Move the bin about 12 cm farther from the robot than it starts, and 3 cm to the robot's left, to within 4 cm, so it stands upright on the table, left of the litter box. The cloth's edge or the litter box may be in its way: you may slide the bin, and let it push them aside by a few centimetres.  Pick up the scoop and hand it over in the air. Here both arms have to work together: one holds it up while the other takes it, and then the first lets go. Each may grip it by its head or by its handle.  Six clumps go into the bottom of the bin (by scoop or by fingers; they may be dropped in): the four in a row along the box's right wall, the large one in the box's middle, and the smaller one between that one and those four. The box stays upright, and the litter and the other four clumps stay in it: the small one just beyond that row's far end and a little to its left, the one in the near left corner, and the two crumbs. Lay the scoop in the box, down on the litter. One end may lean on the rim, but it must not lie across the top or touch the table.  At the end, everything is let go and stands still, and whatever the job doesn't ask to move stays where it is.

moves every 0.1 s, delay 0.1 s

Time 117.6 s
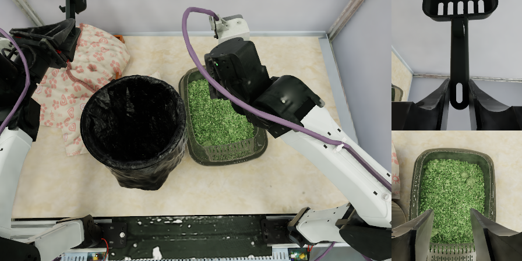C570 R515628332489557581597489520046 L429604352525502597494400503022

R516553552512508497500
R513552557514510497500
R514556557514511496500
R518557555513513496500
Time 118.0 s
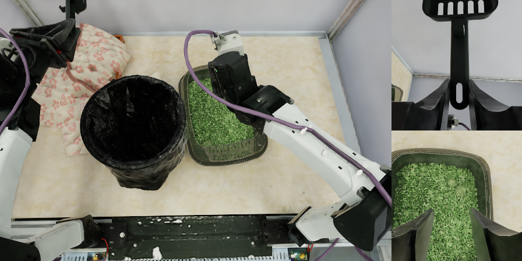C570 R520649345497555584597481515046 L429604352525502597494400503022

R515549540512510498500
R511538528511508500500
R507522517510506501500
R506510513509505502500
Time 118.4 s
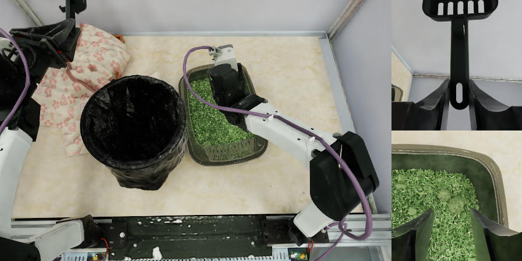C570 R523670354506551586597476508046 L429604352525502597494400503022

R506501510508504502500
R507498506505504502500
R508498504504504501500
R509499503502504500500
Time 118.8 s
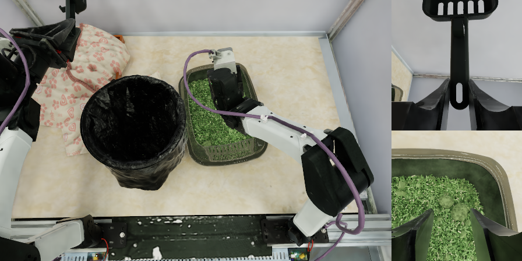C570 R522672357506546588597478506046 L429604352525502597494400503022

R509499503502504500500
R509501502501503499500
R508501501501503499500
R506502500
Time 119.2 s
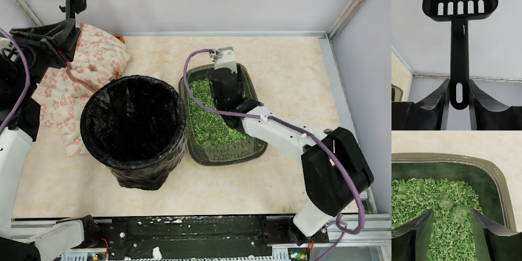C570 R522671357506545589597478504046 L429604352525502597494400503022

R504501501
R502500501
hold
hold
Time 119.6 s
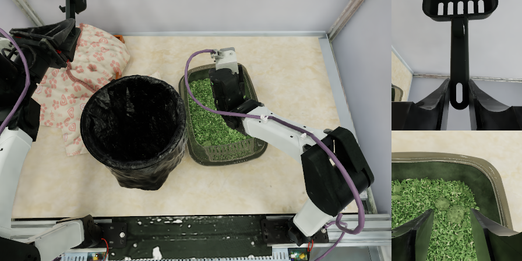C570 R524672357508544589597477502046 L429604352525502597494400503022

hold
R501510499499498500500
R504519498498497499500
R508533499498497499500
R509541502498497500500
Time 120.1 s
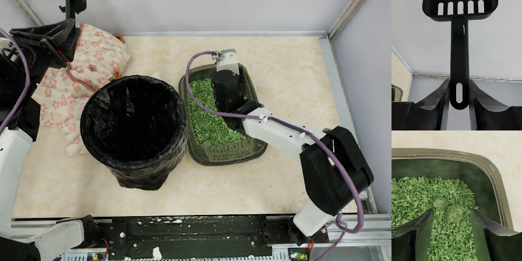C570 R525674357509545589597476502046 L429604352525502597494400503022

R507542506499496501500
R504538509500496502500
R500526509502496503500
R498517508503496503500
